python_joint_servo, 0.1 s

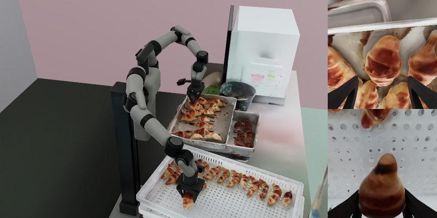R joints -80 69 -79 -47 4 -20 -74, 421 -599 265, 2 -10 -99, 98 -20 4, 45. L joints -92 64 -75 -128 -5 -45 -78, 308 75 307, 0 0 -100, 18 98 0, 63. Torso joints 707. Base. Camera 566 -1492 1318, -22 79 -56, 96 27 0
right.servo_j([-1.403, 1.204, -1.373, -0.812, 0.071, -0.348, -1.283])
right.gripper.move(0.045)
left.servo_j([-1.607, 1.122, -1.301, -2.232, -0.088, -0.789, -1.363])
left.gripper.move(0.063)
torso.move(0.707)
base.move(0.000, 0.000, 0.000)

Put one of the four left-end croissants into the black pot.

right.servo_j([-1.393, 1.204, -1.373, -0.812, 0.071, -0.346, -1.275])
right.gripper.move(0.043)
left.servo_j([-1.598, 1.120, -1.302, -2.232, -0.107, -0.791, -1.353])
left.gripper.move(0.064)
